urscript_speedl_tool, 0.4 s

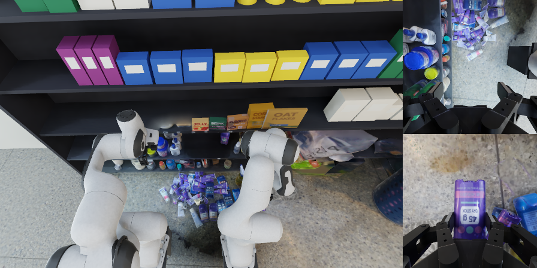R 375 1337 394, 23 97 -9, -95 25 21, 48. L -275 931 497, 2 100 2, 4 2 -100, 85. Camera 1250, 0 83 56, 100 0 0

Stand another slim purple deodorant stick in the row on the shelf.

speedl(in_tool([-0.055, 0.126, -0.156, 0.26, -0.64, 0.08]), a=5) # right
rq_move(230) # right
speedl(in_tool([0.000, 0.000, 0.000, 0.00, 0.00, 0.00]), a=5) # left
rq_move(0) # left
